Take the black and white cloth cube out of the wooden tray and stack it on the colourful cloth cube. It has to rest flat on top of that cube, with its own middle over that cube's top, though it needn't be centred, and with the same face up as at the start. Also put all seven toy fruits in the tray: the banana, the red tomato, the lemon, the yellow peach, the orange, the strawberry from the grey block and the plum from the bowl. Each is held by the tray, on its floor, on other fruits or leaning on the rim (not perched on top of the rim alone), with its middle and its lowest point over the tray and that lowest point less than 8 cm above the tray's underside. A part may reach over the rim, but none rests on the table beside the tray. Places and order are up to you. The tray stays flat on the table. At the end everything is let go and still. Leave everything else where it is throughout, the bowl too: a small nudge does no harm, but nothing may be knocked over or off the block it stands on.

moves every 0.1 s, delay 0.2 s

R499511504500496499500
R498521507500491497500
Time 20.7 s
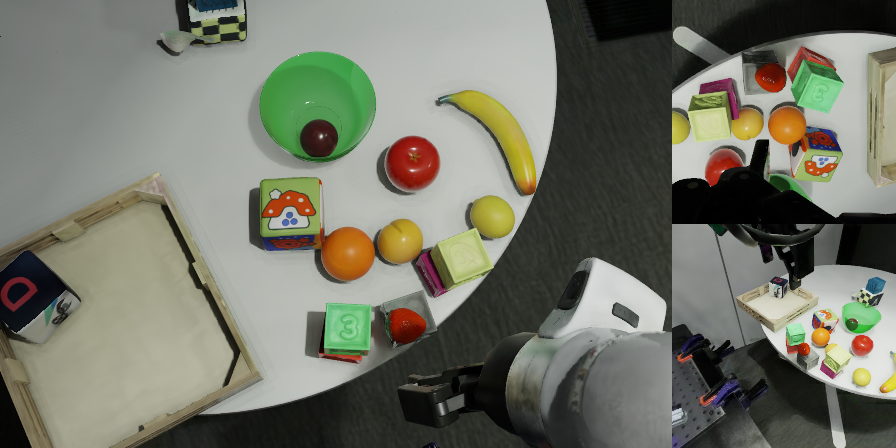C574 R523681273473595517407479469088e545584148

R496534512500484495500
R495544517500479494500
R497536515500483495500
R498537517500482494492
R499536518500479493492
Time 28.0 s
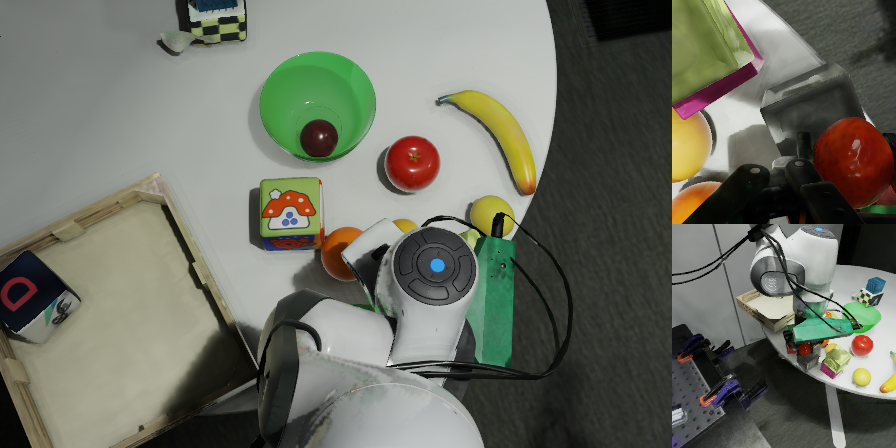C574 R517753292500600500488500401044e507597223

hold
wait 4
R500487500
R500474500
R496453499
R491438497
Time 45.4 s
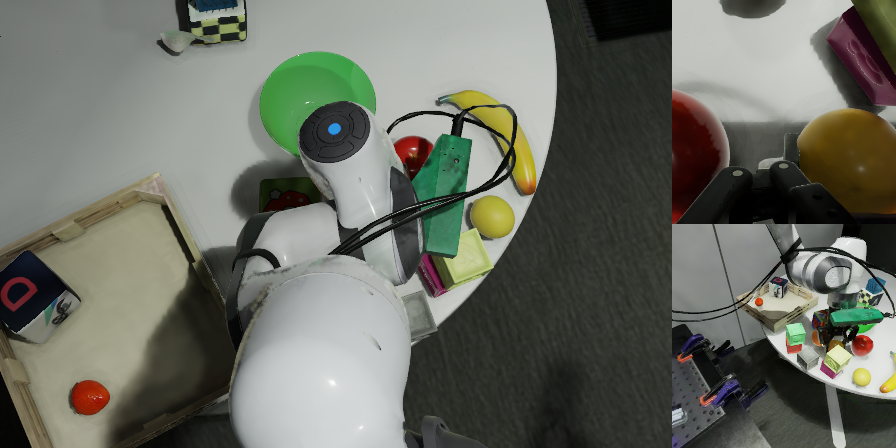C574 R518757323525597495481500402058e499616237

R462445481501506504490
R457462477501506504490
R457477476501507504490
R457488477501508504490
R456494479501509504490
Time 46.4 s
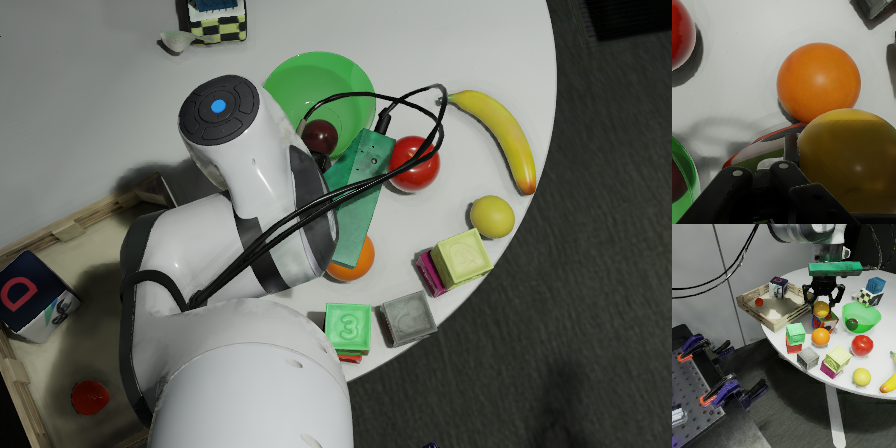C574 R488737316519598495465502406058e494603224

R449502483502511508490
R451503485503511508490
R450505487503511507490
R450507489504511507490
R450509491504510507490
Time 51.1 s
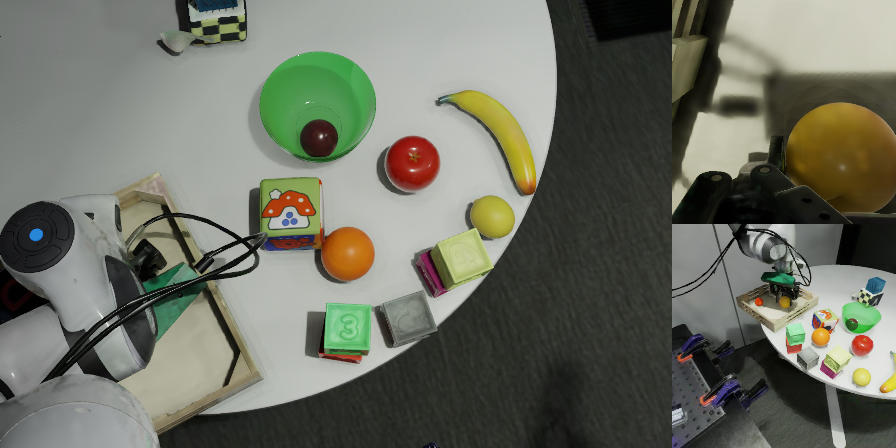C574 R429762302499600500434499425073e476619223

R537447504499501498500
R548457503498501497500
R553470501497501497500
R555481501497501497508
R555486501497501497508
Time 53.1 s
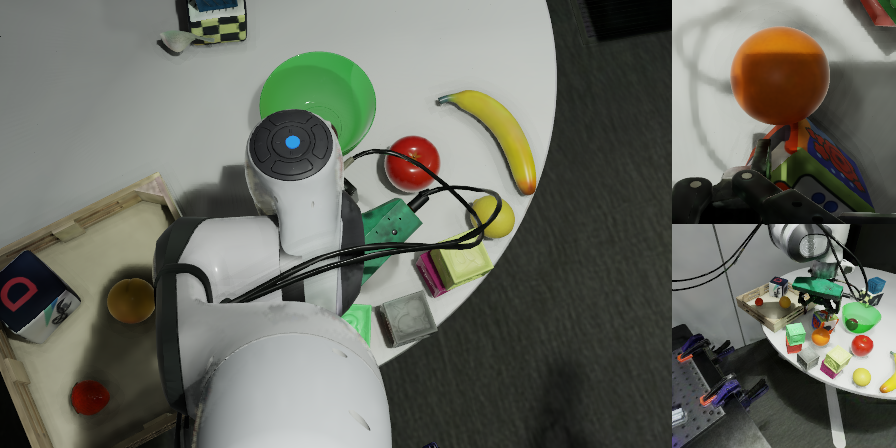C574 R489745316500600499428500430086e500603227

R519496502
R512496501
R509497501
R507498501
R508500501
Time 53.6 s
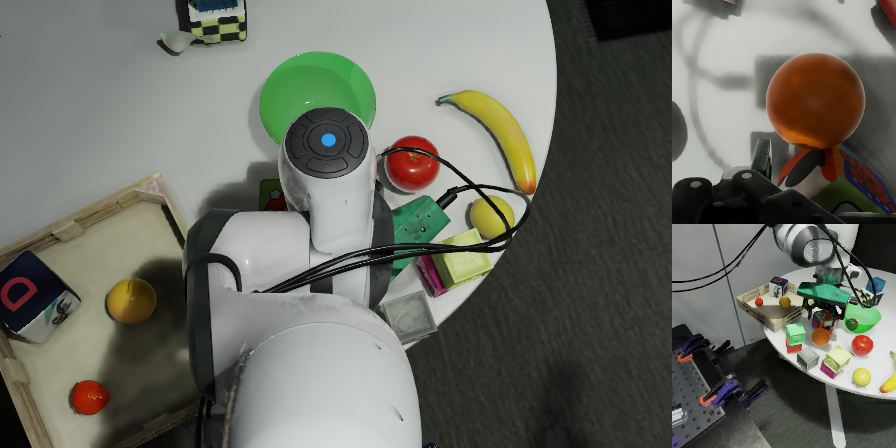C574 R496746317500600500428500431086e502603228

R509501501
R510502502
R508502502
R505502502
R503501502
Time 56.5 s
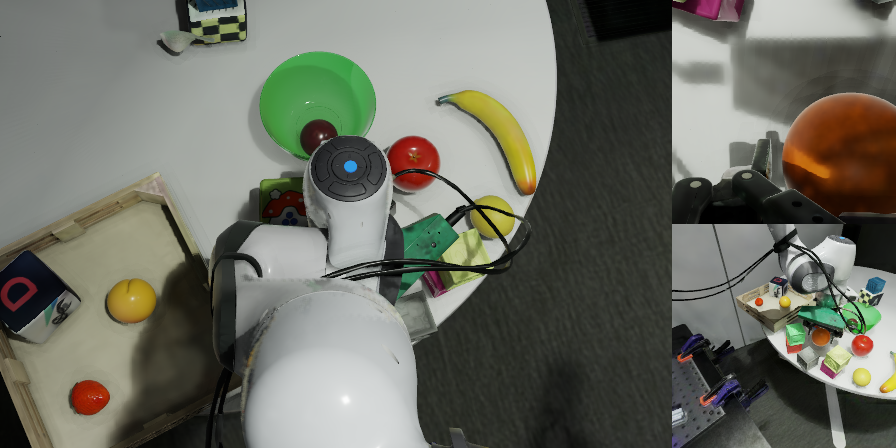C574 R500763317500600500427500431086e502614237

R500502499
R501498498
R500496499500500500460
R500496499500500500460
R500496499500500500460
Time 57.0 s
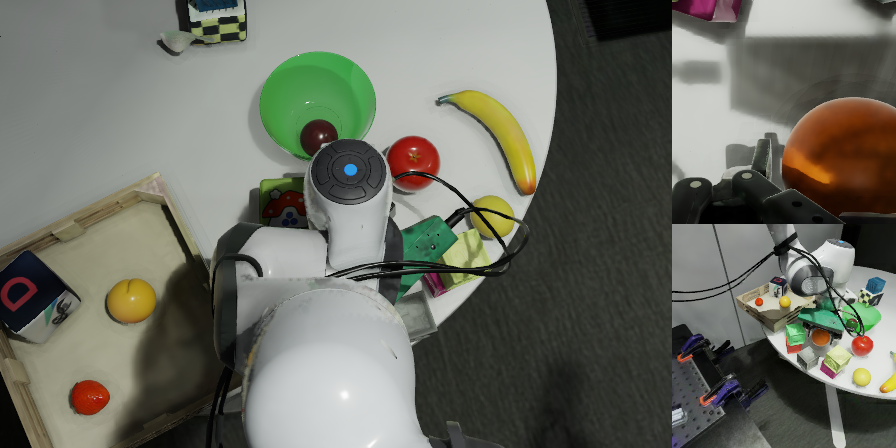C574 R500765317500600500427500431084e501615237

R500496499500500500460
R501497498500500500460
R501497498500500500460
R501497498500500500460
R501497498
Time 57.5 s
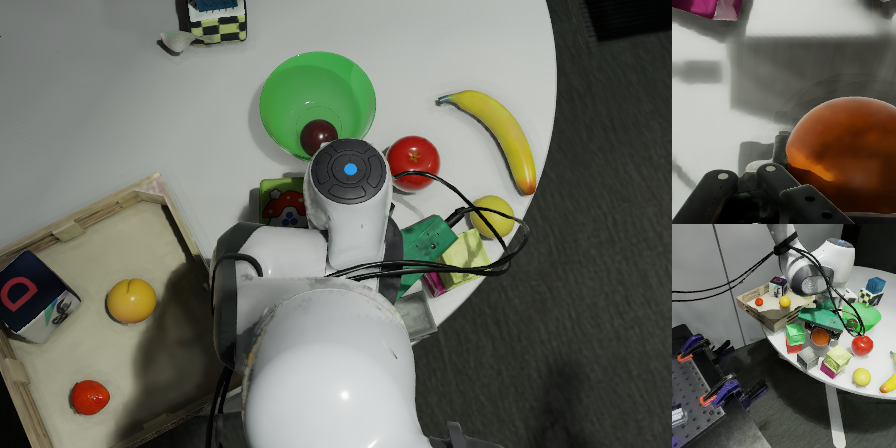C574 R500764317500600500427500431068e502614237

R501497498
R501497498
R501497498
R501497498
R501497498
R501498498
R501498499
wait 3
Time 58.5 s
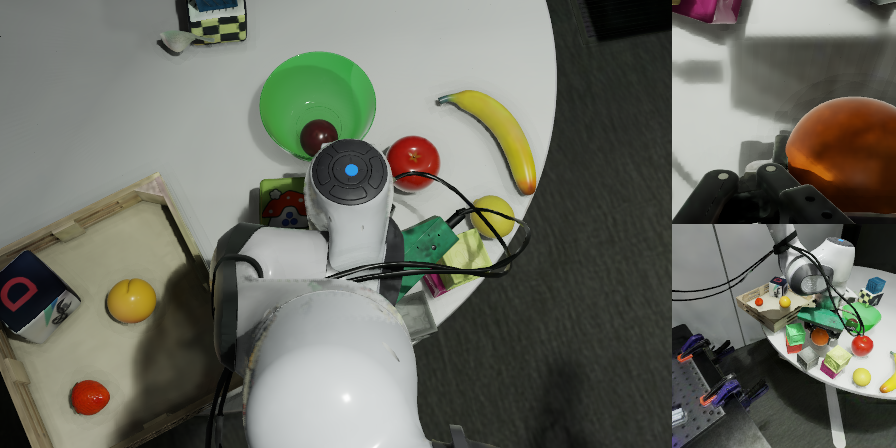C574 R500763317500600500427500431068e502613237

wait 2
R500489500
R500476500
R498457500
R497441497
R492432494
R488429492497501499490
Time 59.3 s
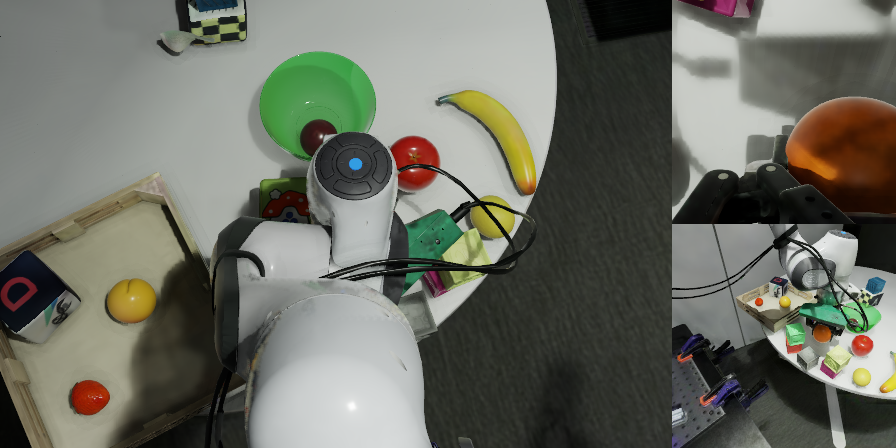C574 R500755319499600502428501431068e503609233

R476435491497503499490
R466443492497505498490
R458462493498506498490
R454478496498506497490
R459490499498506497490
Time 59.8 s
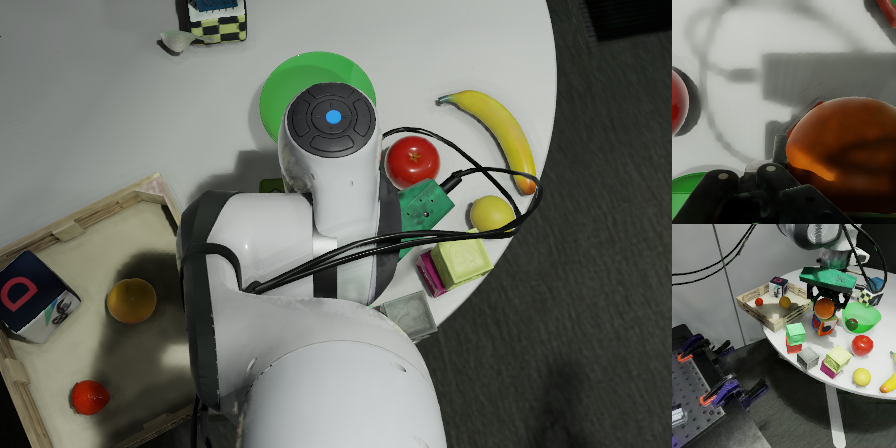C574 R490731318497600502426499432068e504598223

R460499503498506496490
R460504506498507496490
R461508508498507496490
R458514509498507496490
R456518510498507496490
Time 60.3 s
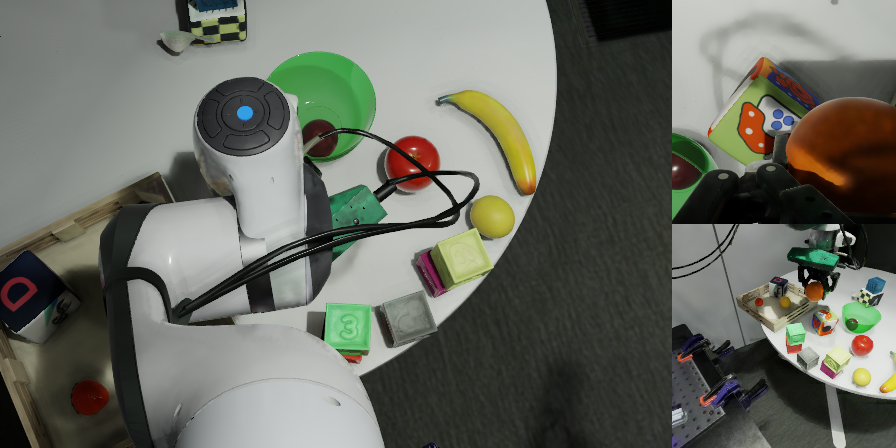C574 R472728317496600501422498438068e499598220

R457519510498506496490
R455521511498506496490
R454523511498507497490
R456523511498507497490
R455526510498507497490
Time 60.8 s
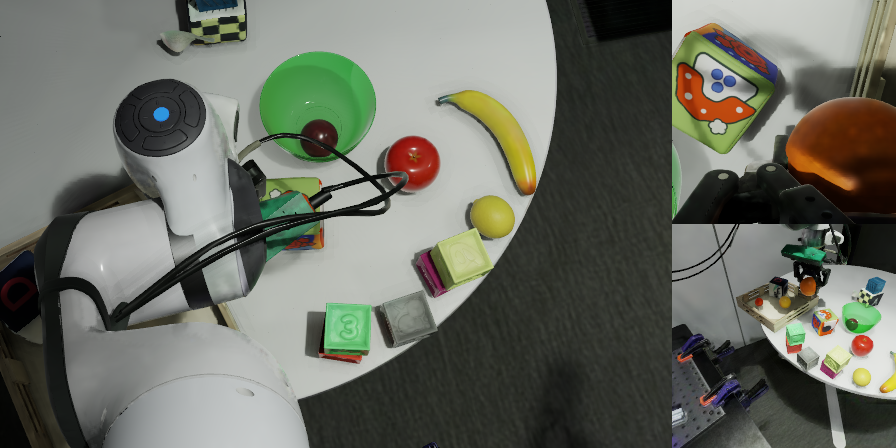C574 R457732318498600501418499442068e492604222

R454528510498507497490
R456528510498507498490
R455531509498506498490
R455533509498506498490
R458533509498506498490
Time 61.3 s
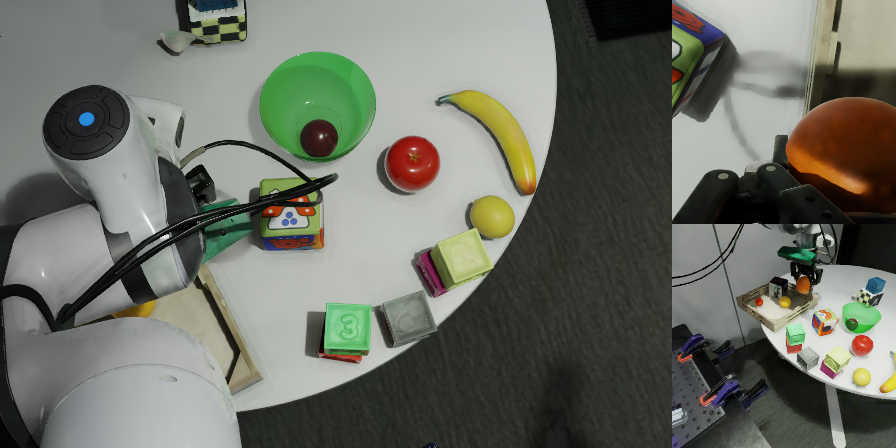C574 R442739320498600501415499447068e484612225

R461539508498505498490
R465542508498505498490
R470542507499504498490
R477535506499504498490
R483532506499503499490
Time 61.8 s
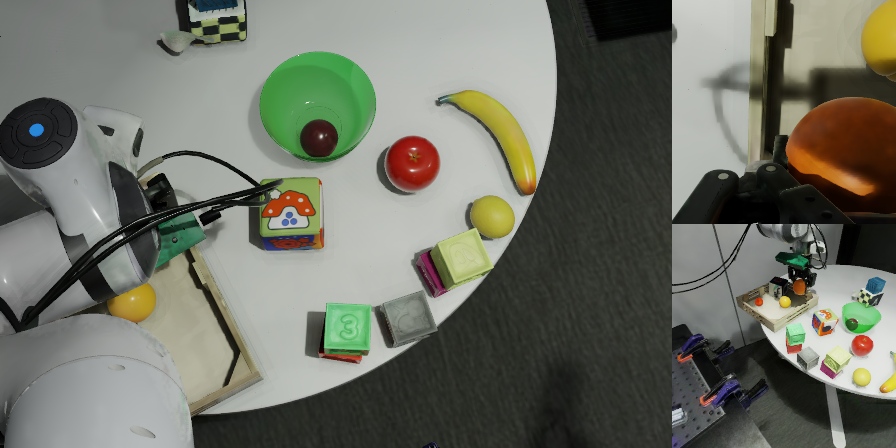C574 R431750321499600501413500450068e479622229

R487528507499503499490
R489526507499503500490
R490524507499503500490
R492522506
R493521505
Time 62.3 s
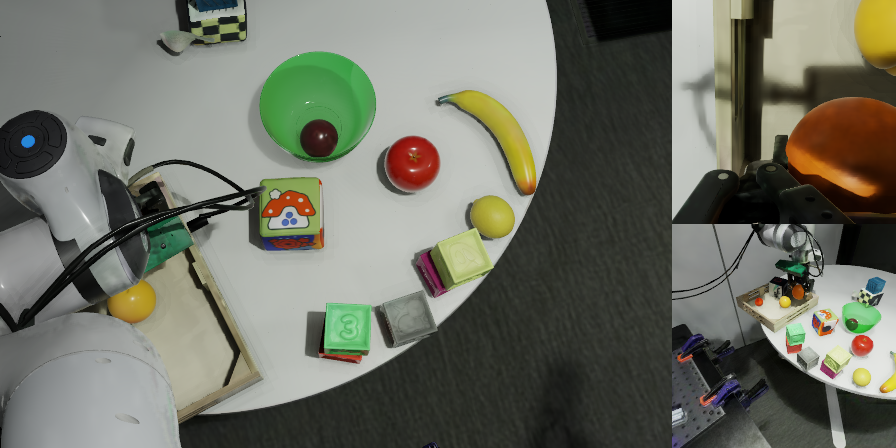C574 R429757322500600500413500451068e476629231

R493520504
R493518504
R493513503
R493509503
R493507503500502500516
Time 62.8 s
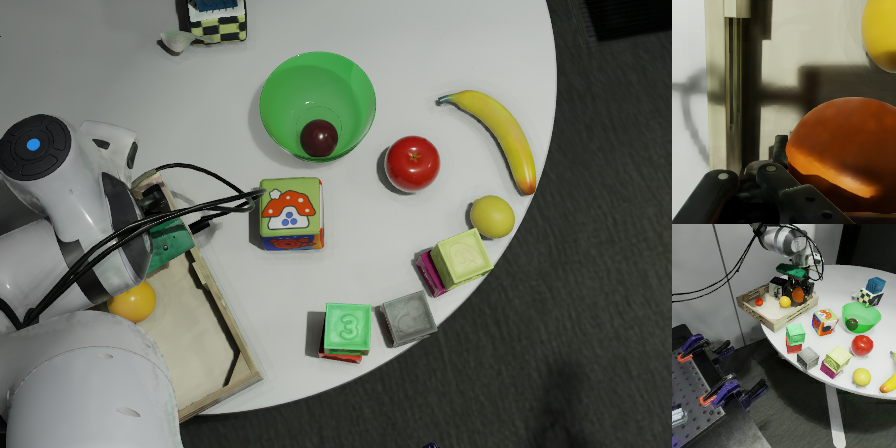C574 R429760322500600500413500451068e476631231

R493507503500502500516
R494508503500503500516
R494508502500503500510
R494509502
R495509502
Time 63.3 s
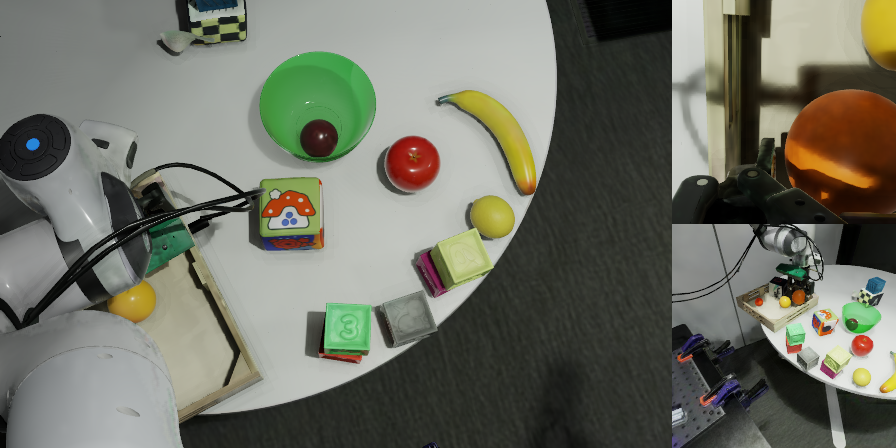C574 R429759322500600500413500451084e476632232

R497508502
R499505503
R500502503
hold
R501498500
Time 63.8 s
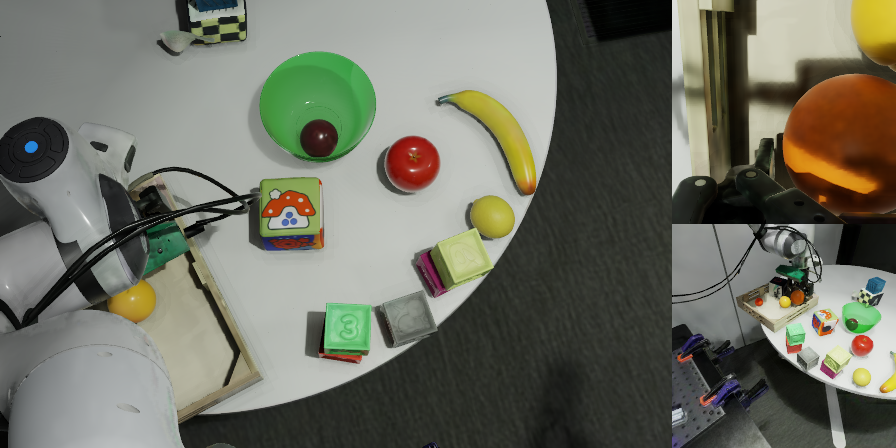C574 R427762322500600500412500453083e475634232

R501498498
R501498497
R501499497
R502498498
R502498498
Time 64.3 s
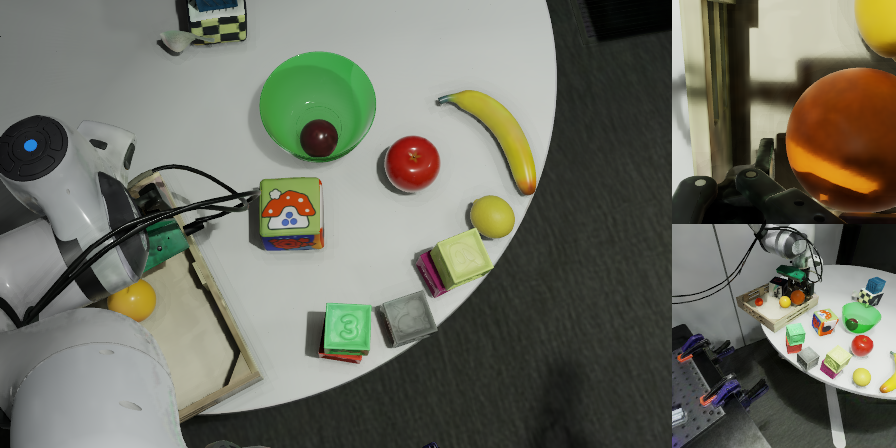C574 R427762323500600500412500453083e476635232

R502498498
R502498498
R502498498
R502498498
R501498498
R501498499
R501498499
R501498499
R501499499
hold
R502500499
hold
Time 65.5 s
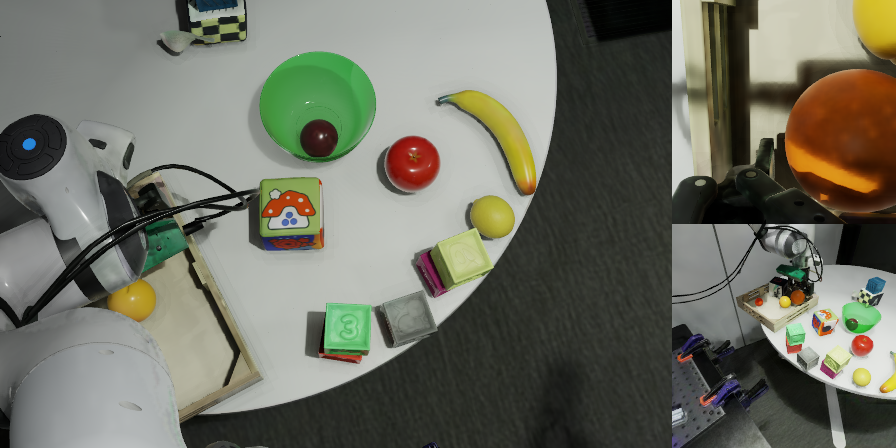C574 R428762322500600500412500453083e476634232

hold
hold
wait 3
R500488499
R501476498
R506458502
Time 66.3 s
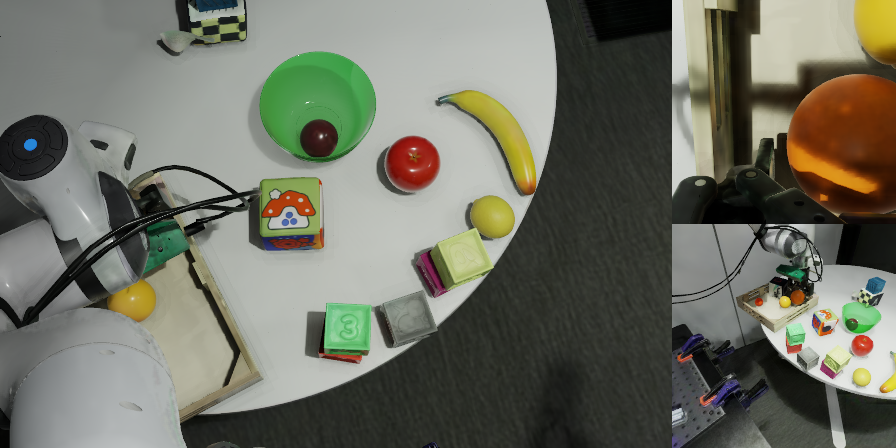C574 R428760322500600500412500453083e476632232

R510444506499501500500
R525444513498503500500
R537449519498504501500
R545466522497505501492
R547481523497505501492
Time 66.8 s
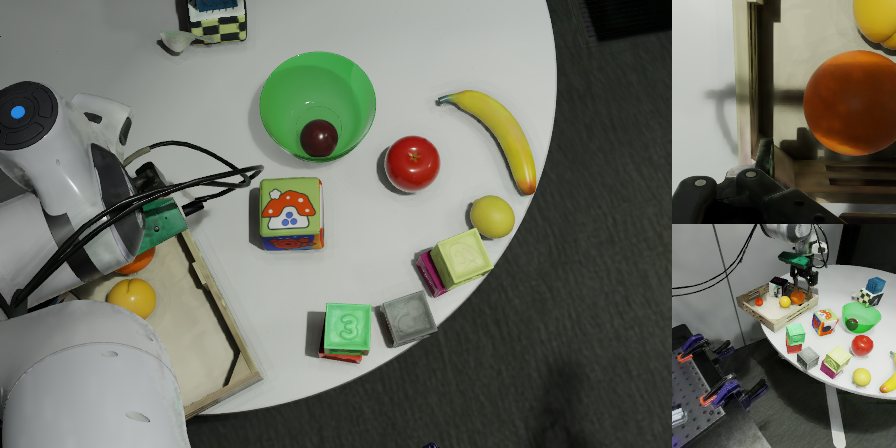C574 R434742327499600500410499456083e481624232

R541491520497504501494
R537498520497504501495
R534500521497505502495
R530500521497505502495
R529501525497505503493
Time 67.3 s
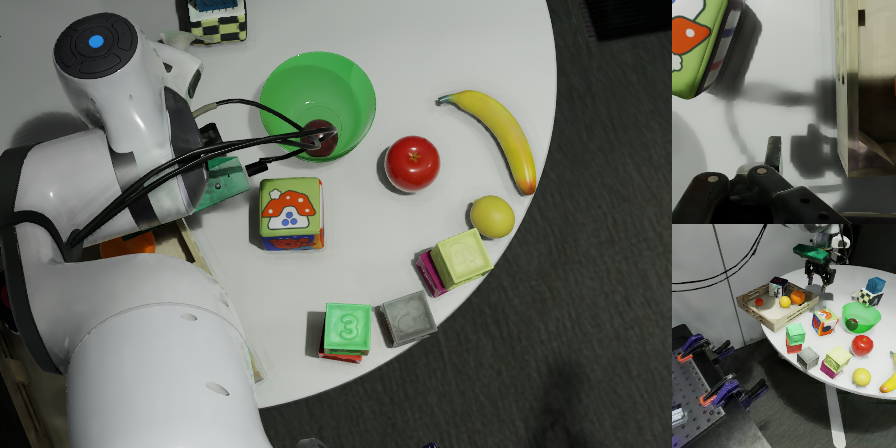C574 R453738335499600497407498464070e488621235

R529502528498505503494
R527505529498505503495
R528509530498505503500
R529513532498505503500
R527514532498505503500
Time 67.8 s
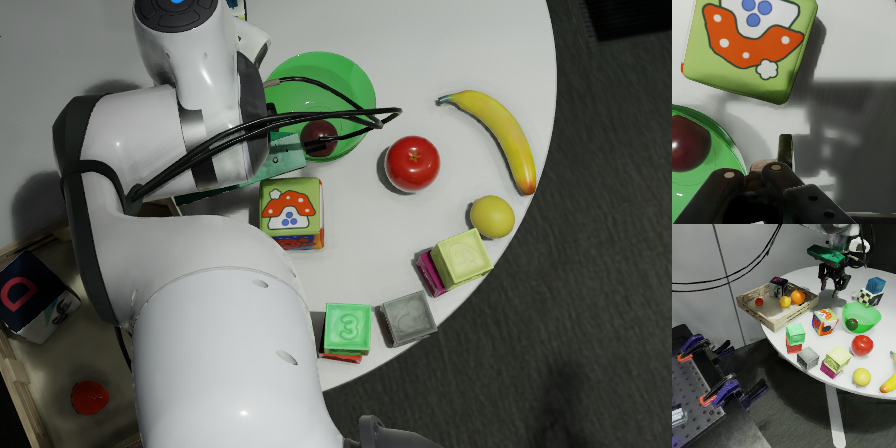C574 R468736342498600494404496473064e495622239

R528515533498505503500
R528516534498505503500
R526516534498504503500
R523516532499503503500
R517515529499502503500
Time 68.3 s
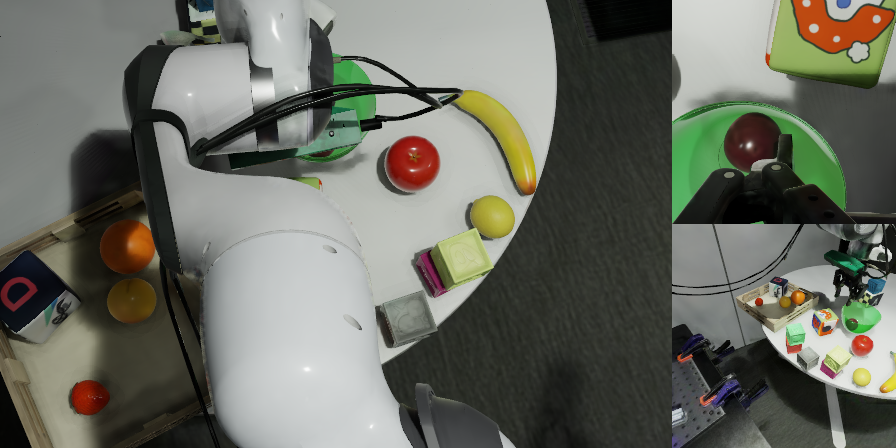C574 R481738349496600491402494481064e500628244

R512515525
R507513522500500503500
R503512519
R500511517500500502500
R499511515
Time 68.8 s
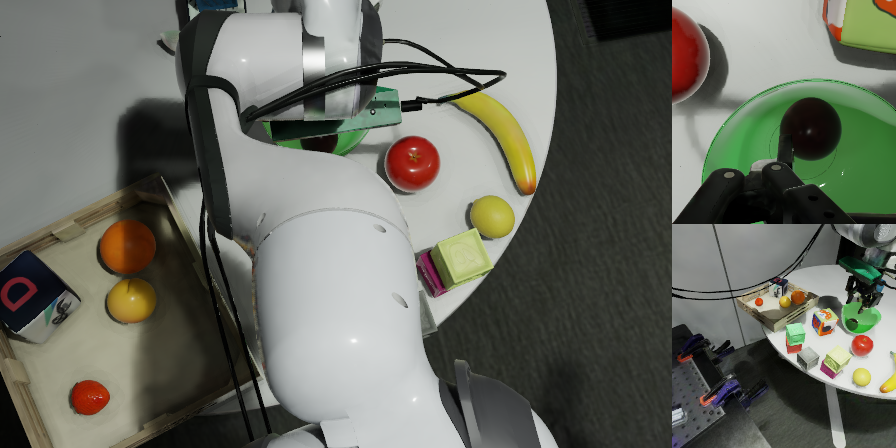C574 R490741355495599490401493486064e505635249

R499510515
R500510514
R501510514
R499510513500500503500
R497509511
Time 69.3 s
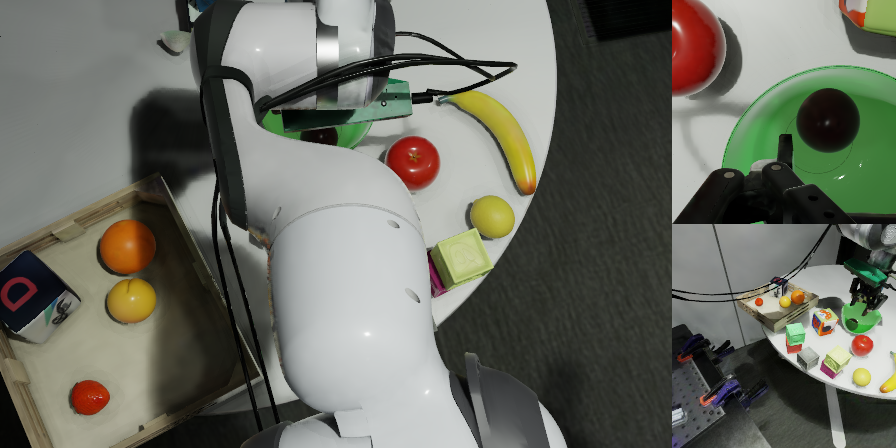C574 R493742358495599490401494486064e507638250

R494509510
R492509508
R491508508
R491508507
R493506508
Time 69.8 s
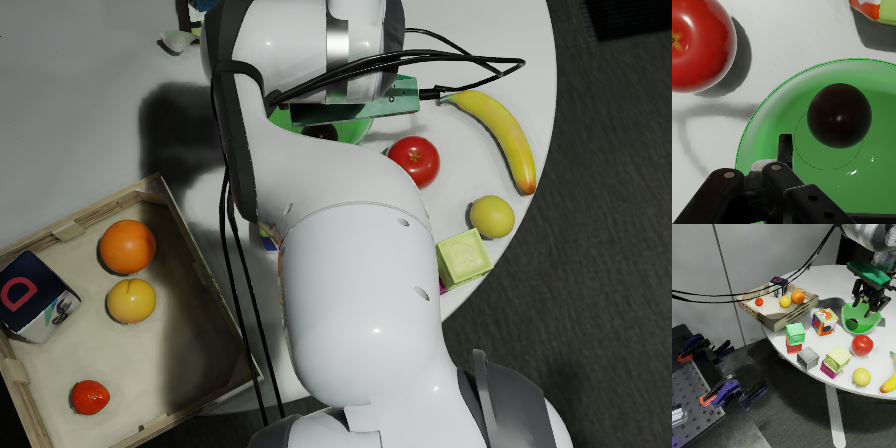C574 R494742358494599489401493487064e508641251

R496502509
R497497508
R499494506
R499493504
R500496501
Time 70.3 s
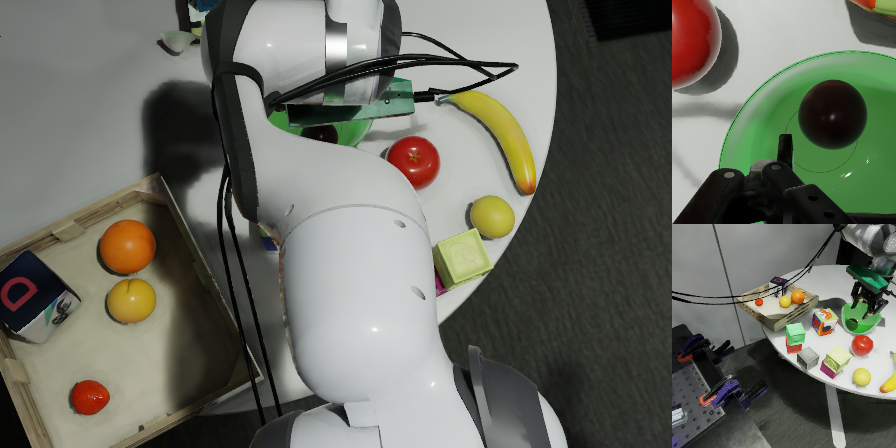C574 R492745360492599490401491486064e508645252

hold
R501501498
R501501498
R501501498
R501501498
R501501498
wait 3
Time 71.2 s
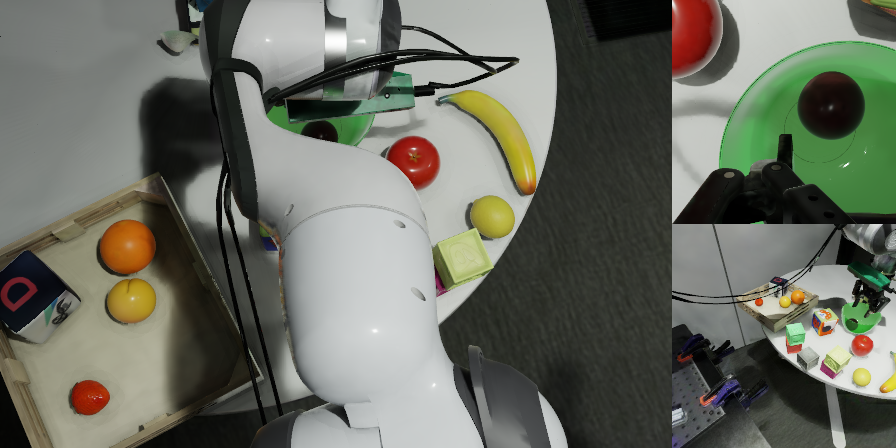C574 R492744361492599490401491486064e508645252

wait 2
R499498500
R498513500
R496528500
R494540501
R493547502
R492545504
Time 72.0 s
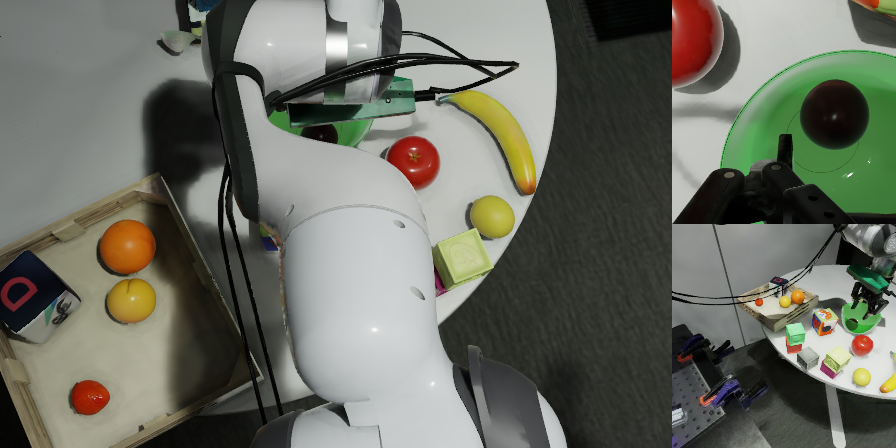C574 R493750359493599488401491487064e508648252

R491538506
R491530508503500501500
R492521510503500501500
R492517509503500501500
R493514508503500501500
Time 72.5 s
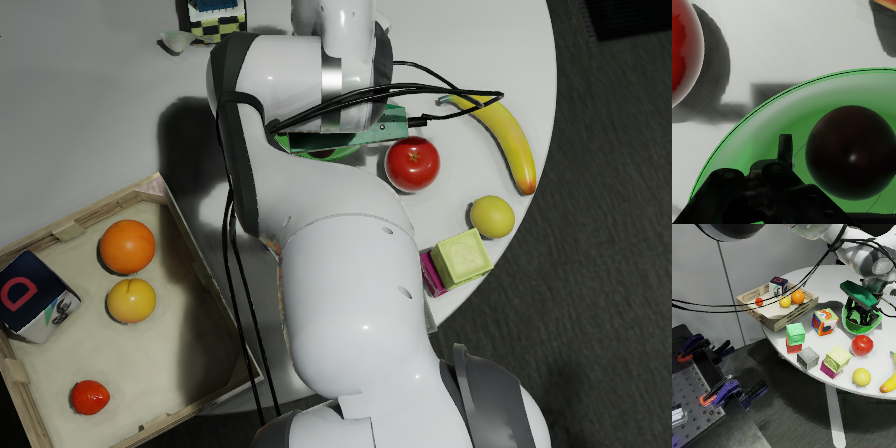C574 R492762357494599488401492486064e507653253

R493514507503501501500
R494511507503501502500
R494504506
R495497505
R495496504501500501460
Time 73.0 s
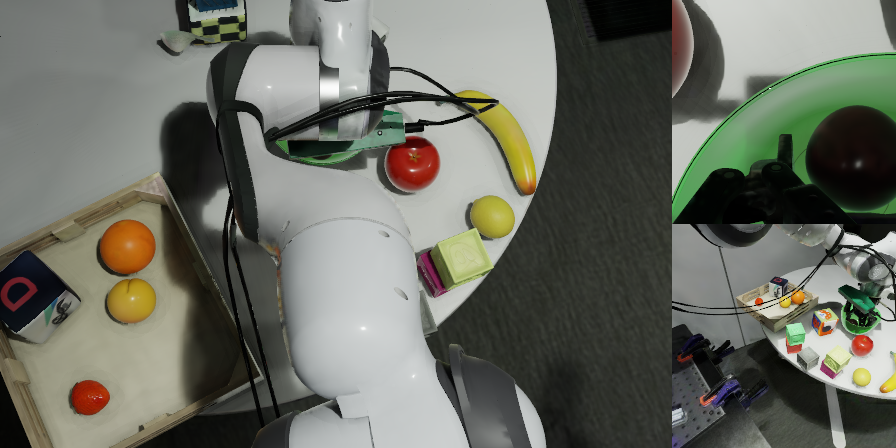C574 R492765358494599489401492486064e507656253

R496496503501500501460
R496497502501500501460
R496497502501500501460
R496497502501500501460
R500500500500500500460
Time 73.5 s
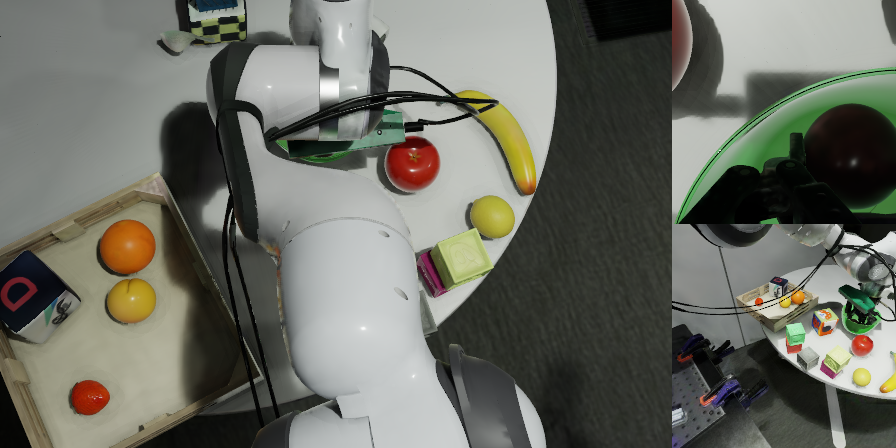C574 R491764358494599489401492486052e507656253

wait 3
R501488501
R502476502
R503455503
R504440502
R499432491498501499490
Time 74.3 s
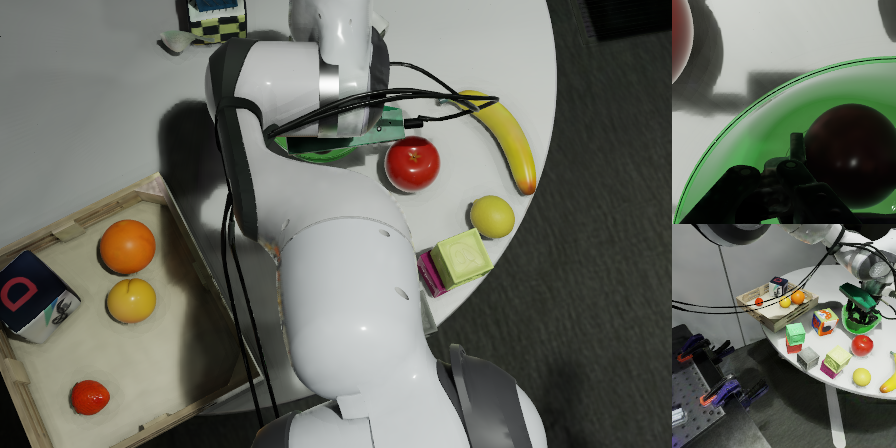C574 R491758361493599491401492485052e507650252

R494430481498502499490
R483441464498504498490
R474451451497506497490
R471467445498508496490
R473479446499509495490
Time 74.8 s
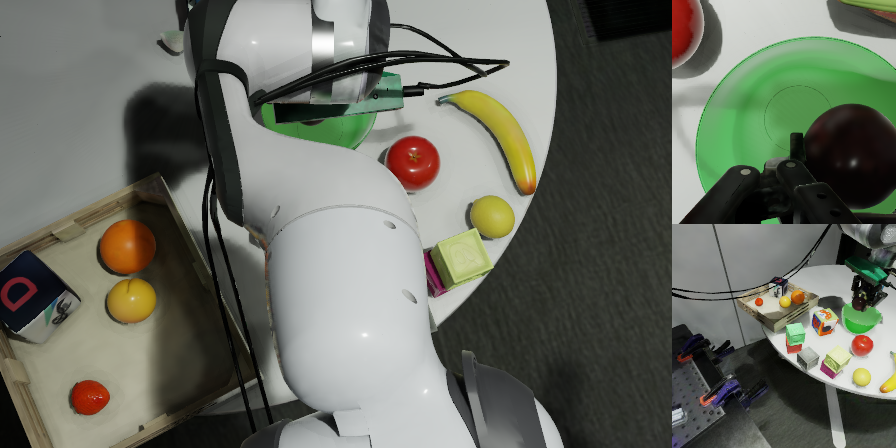C574 R484735356491599491401490488051e504634247

R480487451500509495490
R483493453501510496490
R484494456501511496490
R484495458501511496490
R482496459502511496490
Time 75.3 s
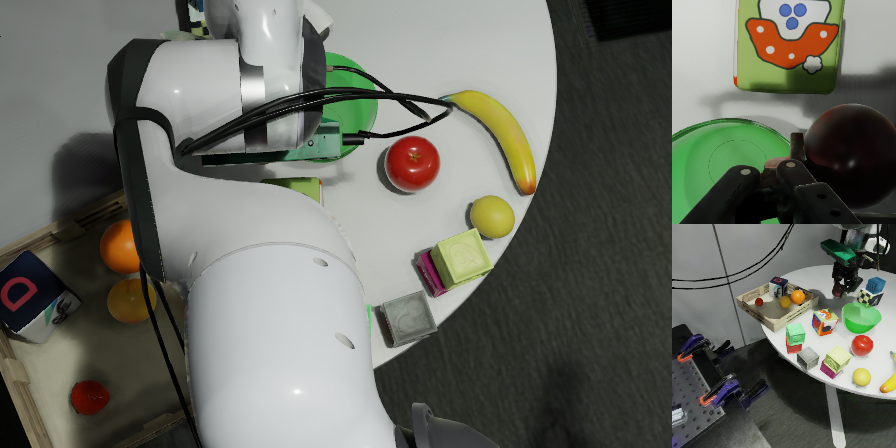C574 R471731340493599491400492497051e497618237

R480497460502511496490
R481498461503510496490
R481499462503511496490
R481500462503511496490
R482501464502511497490
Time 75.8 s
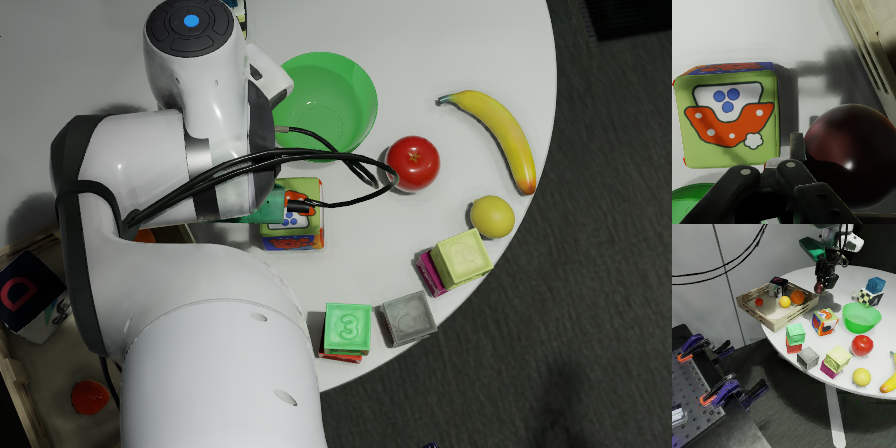C574 R460732326494600493400495507051e492610229

R481502464502511497490
R480503465503511497490
R481504467503511497490
R480505467503510496490
R480507467503510496490
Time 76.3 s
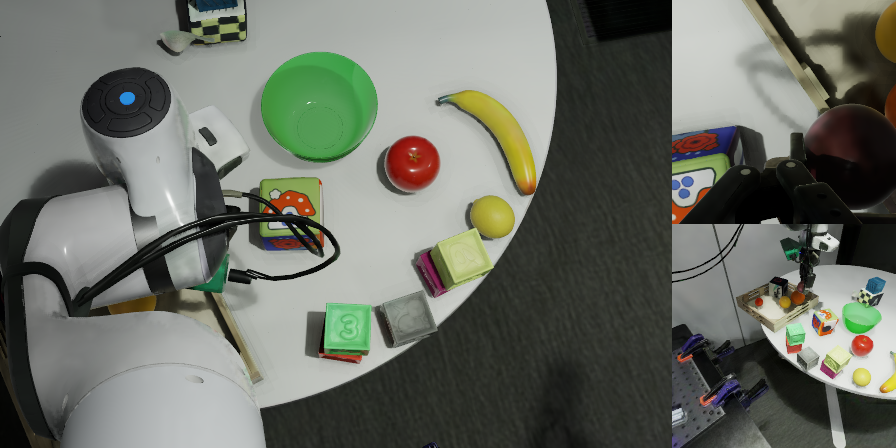C574 R450735314495600495401496517051e488606222

R481507469503510497490
R481509469503510497490
R481510470503510497490
R482511472503509497490
R481514473503508498490
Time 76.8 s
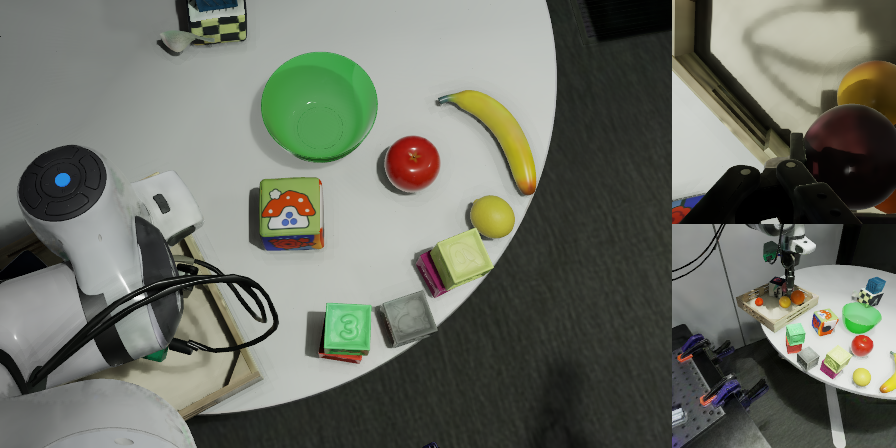C574 R439740300497600497403498526051e483605216

R481518474503508498490
R481520476503508498490
R483529481502507498490
R485535486502506499490
R488538491502506499490
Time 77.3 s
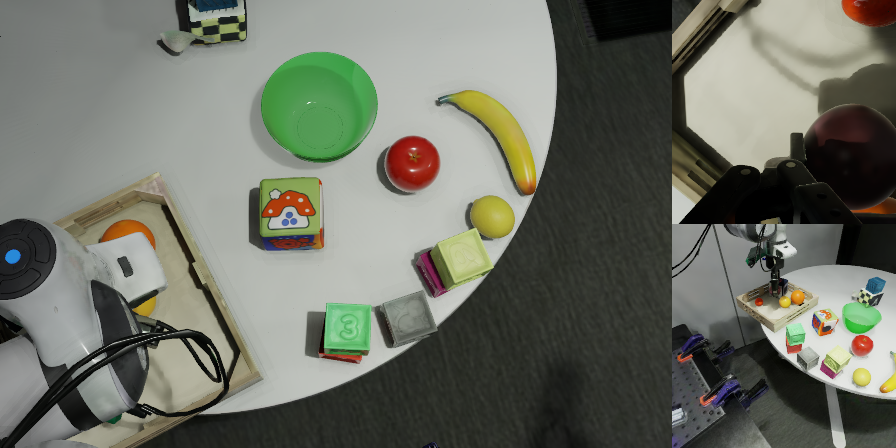C574 R430747288500600498405500532051e478606212

R491532497502505500490
R493529502502504500490
R493524506501504500490
R493522508501504500490
R492519510501504501490
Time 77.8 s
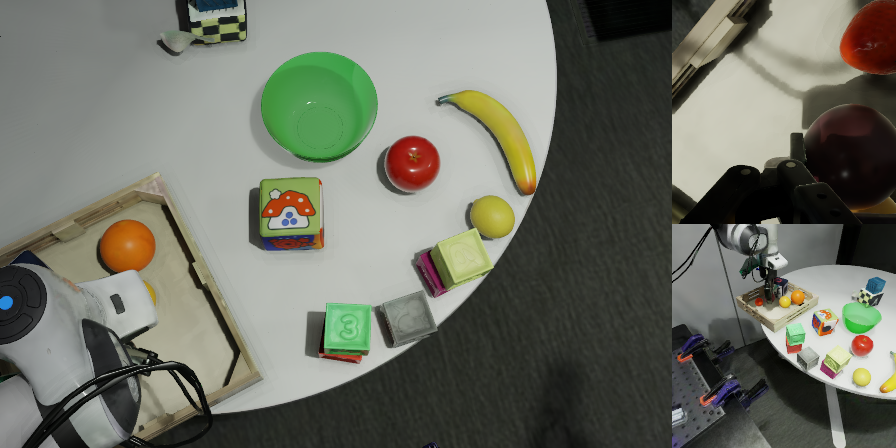C574 R429757284501600499406501534051e474611212

R492518510501503501490
R493517509501503501490
R494516509501503501490
R494514509501503501490
R494509508501503501490
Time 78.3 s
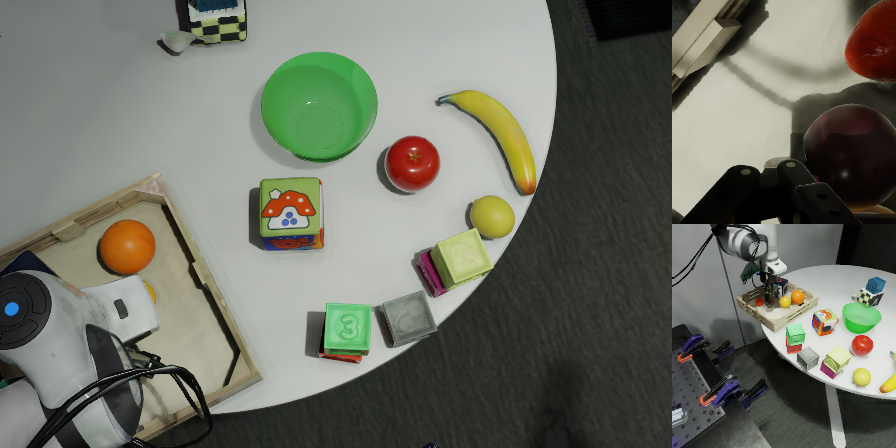C574 R429761284501600499406501535051e472613213

R495504507500503501490
R495503507500503502514
R495502507500503502514
R495503507500503502514
R495502506500503501509
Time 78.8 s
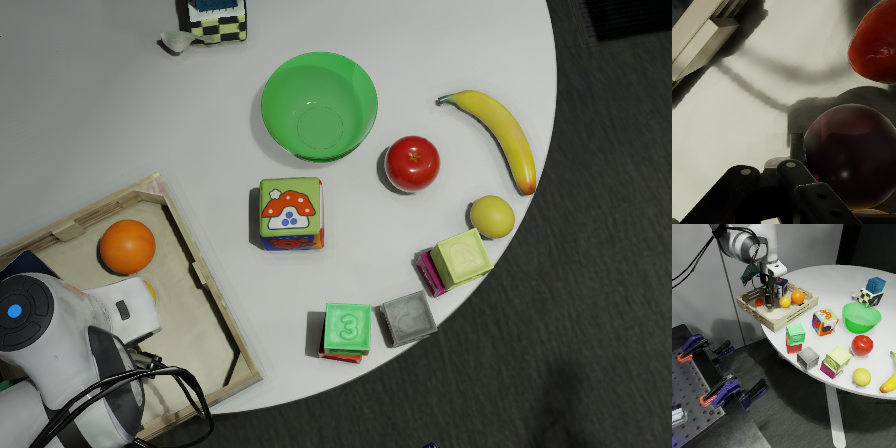C574 R429762284501600499406501535057e471614214

R494502506
R494502506
R495503505
R497504504
R499504502
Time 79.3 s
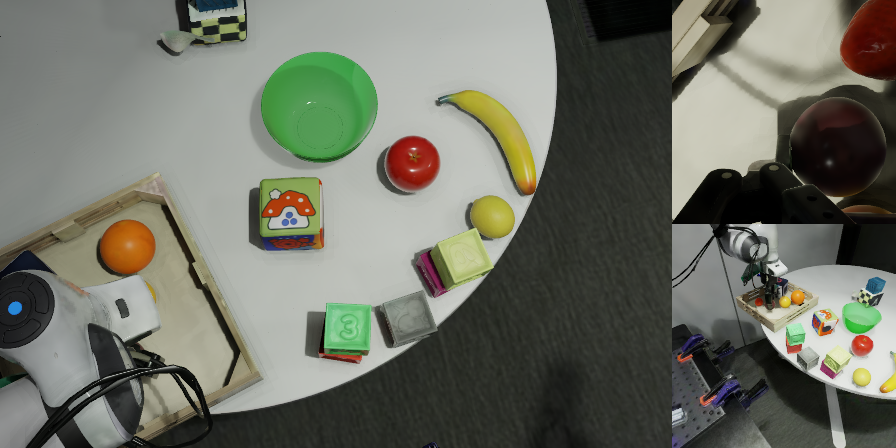C574 R428762285500600500407500537066e471615214

R500503501
hold
hold
hold
hold
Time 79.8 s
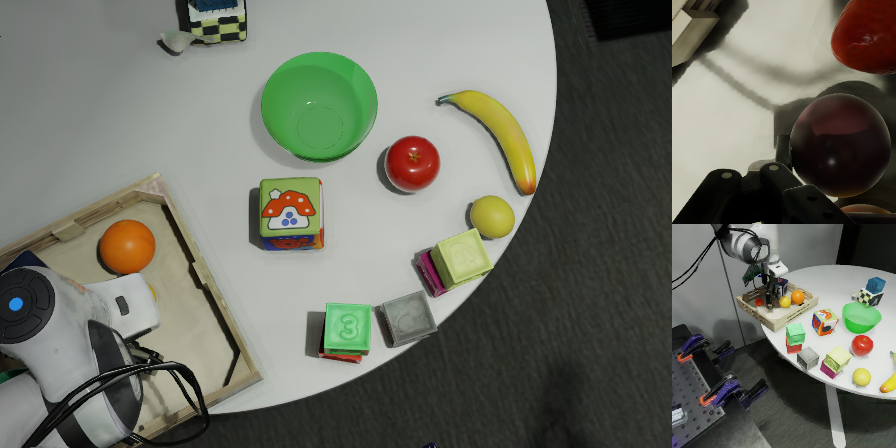C574 R428763286500600500407500537066e471615215

R501499498
R501499498
R501499498
R501499498
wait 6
R501487499
R502476497
R500458500
R499444502
R494438506501504499500
R488439509501507499500
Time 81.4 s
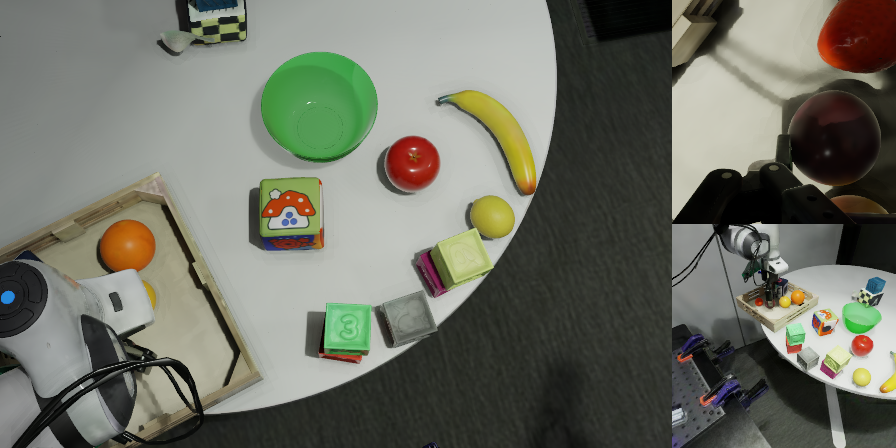C574 R425753287499600499408499538066e473612213

R479454514502512498515
R472469520502516498515
R476485520502513497513
R473499524502515496511
R472508528502516496507
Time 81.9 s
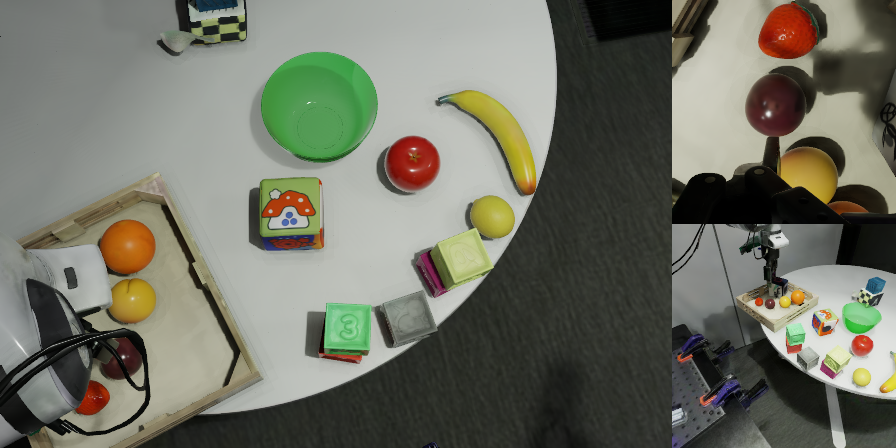C574 R417737290496600498414498551081e475607210

R475512527502514496506
R475515526503512496500
R477516524502511497500
R478514522502509498500
R481513520502508498500
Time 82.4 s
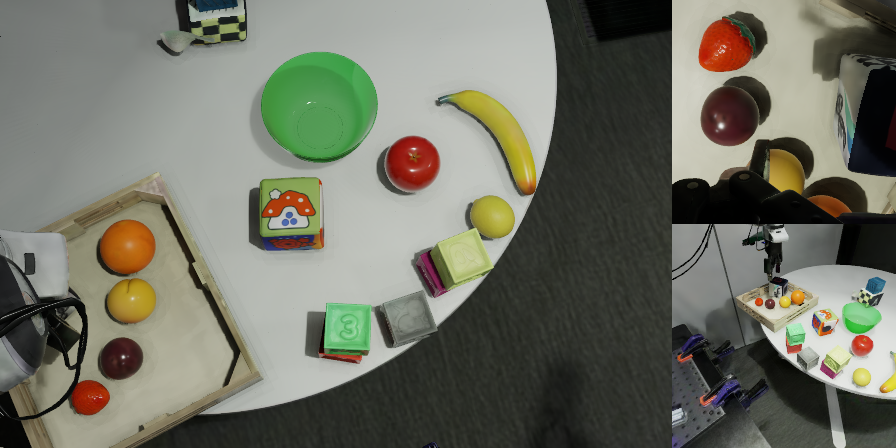C574 R408738296498600498424500565088e471614212

R484511518502506498500
R487510516502505498500
R489509515502504499500
R490509515501504499500
R491509514501504499500
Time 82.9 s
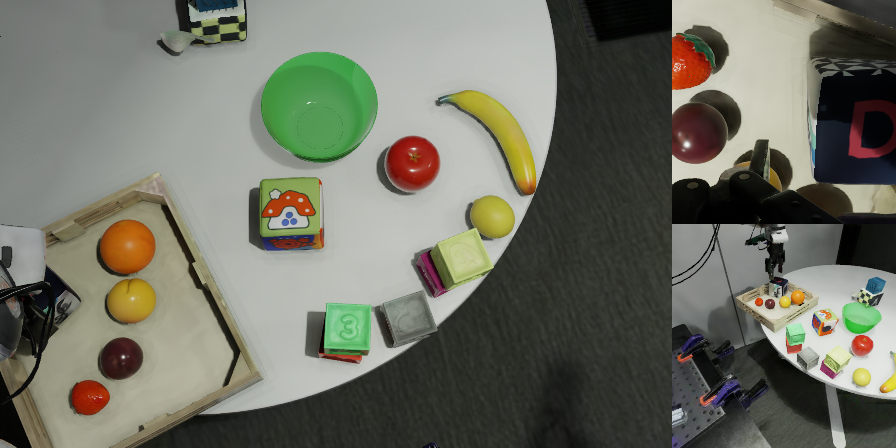C574 R403740300499600499429500571088e467620214

R491509514501504499500
R493508512502503499500
R495508510
R497507509
R498506508
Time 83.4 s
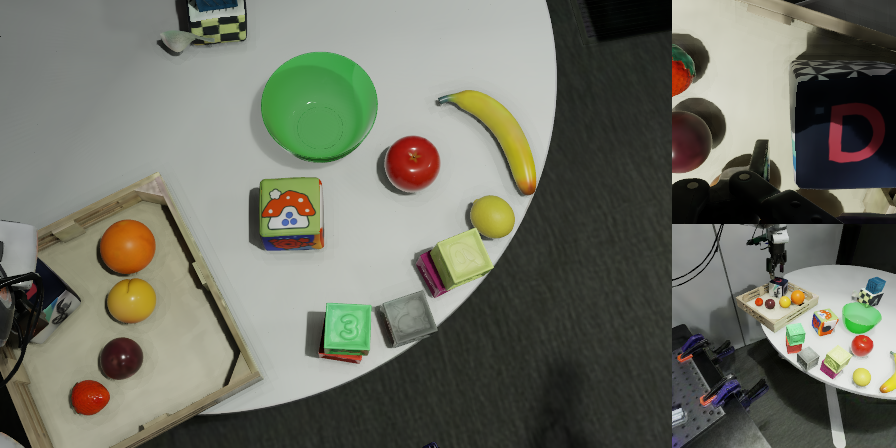C574 R401741301499600499431500573088e466623215

R498505508
R499505508
R499505506
R499504504
R499502502
